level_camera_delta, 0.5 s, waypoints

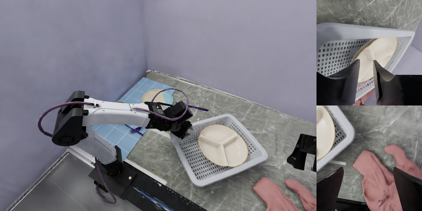R 470 470 185, 21 76 62, 95 -1 -31, 86. L 131 566 372, 44 77 46, 54 -64 55, 24. Camera 703, -1 73 68, 100 1 0

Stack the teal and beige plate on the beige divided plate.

R500500500500500500501 L444502605517473483501
